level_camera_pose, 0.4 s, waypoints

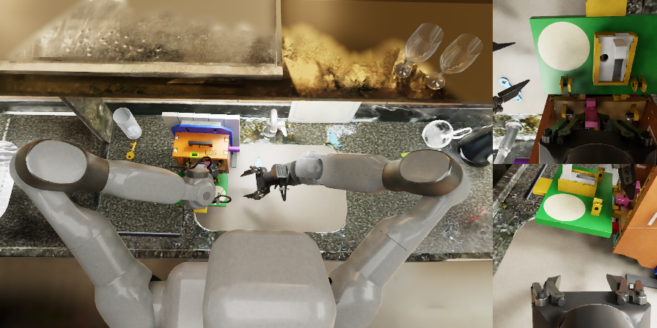R 6 1163 326, -66 75 1, -13 -13 98, 73. L -119 1085 378, 1 86 51, -100 -1 4, 20. Camera 1217, 1 94 33, 100 -1 0
R502791332434575501487487598073 L470771344501586551400499504020

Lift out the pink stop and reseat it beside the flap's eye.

L470772344501586551400499504006
